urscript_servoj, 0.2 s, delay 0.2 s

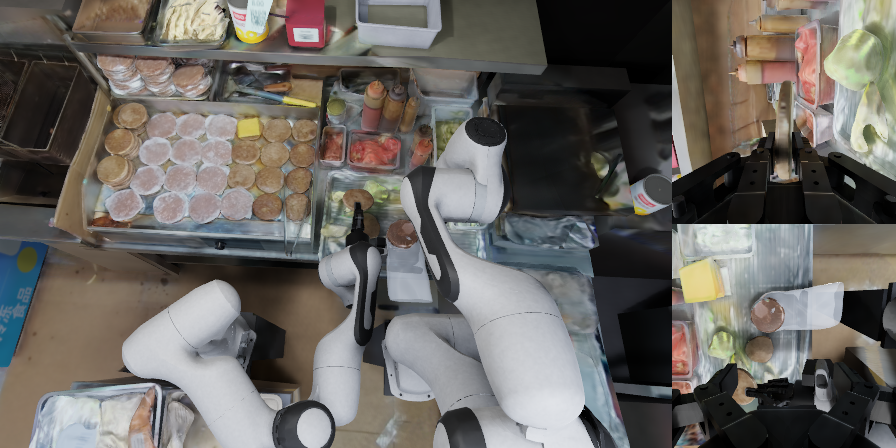R joints 1 -42 0 -154 1 112 46, 326 -272 458, 0 1 -100, -100 0 0, 85. L joints 40 -92 -114 -139 28 181 -91, 407 -99 203, 97 2 -24, -24 3 -97, 16. Camera -40 -33 1313, 33 0 -94, 5 -100 2
servoj([0.0172, -0.7257, -0.0023, -2.6864, 0.0114, 1.9626, 0.7996]) # right
rq_move(0) # right
servoj([0.6930, -1.6137, -1.9853, -2.4308, 0.4876, 3.1546, -1.5903]) # left
rq_move(208) # left

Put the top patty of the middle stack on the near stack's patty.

servoj([0.7226, -1.6743, -2.1048, -2.2619, 0.4335, 3.1015, -1.6644]) # left
rq_move(207) # left
